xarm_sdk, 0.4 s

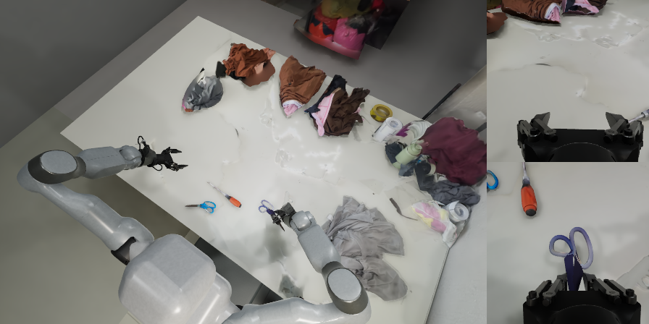R 473 -107 76, 11 44 -89, 96 -26 -1, 26. L 418 412 220, 66 -34 -67, -47 -89 0, 88. Camera 120 -162 1367, 36 25 -90, 57 -82 0
right.set_servo_cartesian([473.0, -107.4, 76.2, -179.1, -26.8, 74.3])
right.set_gripper_position(249)
left.set_servo_cartesian([418.0, 412.2, 220.1, -179.7, -47.8, -27.9])
left.set_gripper_position(841)

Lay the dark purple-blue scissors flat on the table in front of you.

right.set_servo_cartesian([374.5, -107.6, 49.1, -180.2, -33.9, 88.9])
right.set_gripper_position(0)
left.set_servo_cartesian([418.1, 412.3, 220.0, -179.7, -47.9, -27.9])
left.set_gripper_position(850)
